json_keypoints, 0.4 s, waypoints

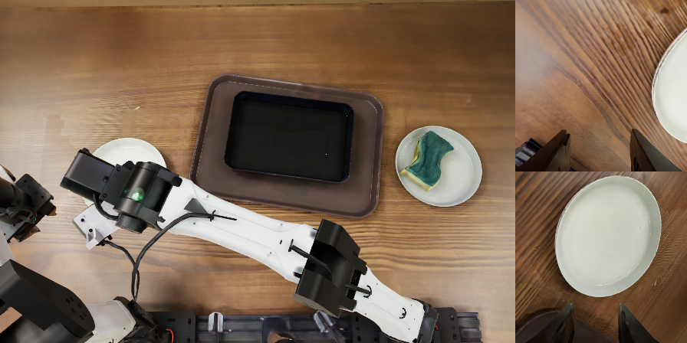R 234 252 160, 30 33 -90, 69 58 44, 27. L 197 418 133, -2 -2 -100, 77 -64 0, 36. Camera 29 29 904, 31 0 -95, -1 -100 0
{"right": {"points": [197.9, 212.7, 267.4, 217.8, 238.4, 149.6, 250.2, 265.5, 170.4]}, "left": {"points": [199.2, 420.4, 253.3, 218.3, 400.6, 133.2, 175.4, 436.3, 133.5]}}

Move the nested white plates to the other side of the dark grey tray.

{"done": true}
